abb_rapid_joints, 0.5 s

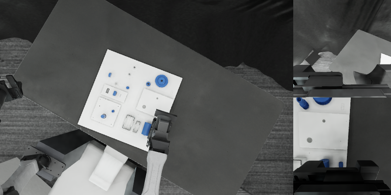R joints 14 111 77 -42 1 4, 358 -158 23, 24 4 -97, 18 -98 0, 33. L joints 36 73 71 -41 0 2, 274 451 221, 60 44 -67, 57 -82 -3, 74. Camera 442 -57 1194, 4 2 -100, 47 -88 0
T_ROB_R: MoveAbsJ [14.3,111.5,77.3,-41.7,1.2,4.1], vmax, fine, tool0;
T_ROB_R: g_MoveTo 32.7;
T_ROB_L: MoveAbsJ [36.2,73.2,71.3,-40.6,0.1,2.2], vmax, fine, tool0;
T_ROB_L: g_MoveTo 73.9;

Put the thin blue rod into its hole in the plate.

T_ROB_R: MoveAbsJ [14.3,111.5,77.7,-41.4,1.1,4.0], vmax, fine, tool0;
T_ROB_R: g_MoveTo 30.3;
